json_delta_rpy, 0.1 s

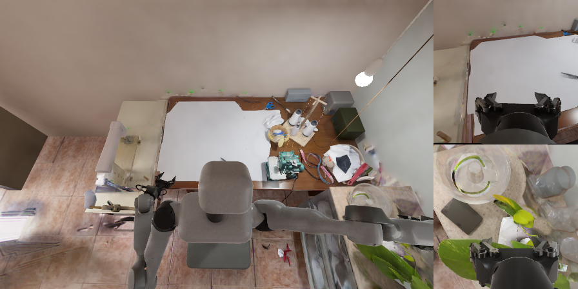R -86 -898 359, -5 -29 -96, -36 -89 29, 89. L 298 326 201, 79 -24 -57, -27 -96 2, 89. Camera -121 -28 1427, 47 3 -88, 2 -100 -2

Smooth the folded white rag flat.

{"right": {"position": {"x": 2.6, "y": 1.7, "z": 0.5}, "grip": 1.00}}
